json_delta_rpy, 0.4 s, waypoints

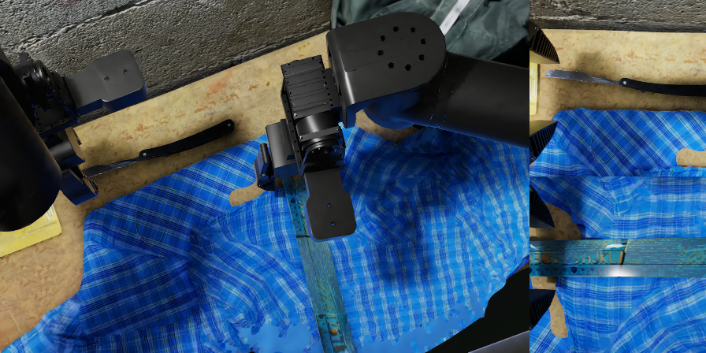R 381 -104 33, 1 0 -100, 19 98 1, 63. L 480 155 96, 2 -4 -100, -100 -3 -2, 59. Camera 158 38 865, 27 -12 -95, -39 -92 0

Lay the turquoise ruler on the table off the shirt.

{"right": {"position": {"x": -1.9, "y": 1.2, "z": -10.6}, "rotation": {"roll": -0.5, "pitch": 0.5, "yaw": 0.5}, "grip": 0.23}, "left": {"position": {"x": -0.2, "y": -0.1, "z": -0.1}, "rotation": {"roll": 0.0, "pitch": 0.0, "yaw": 0.1}}}
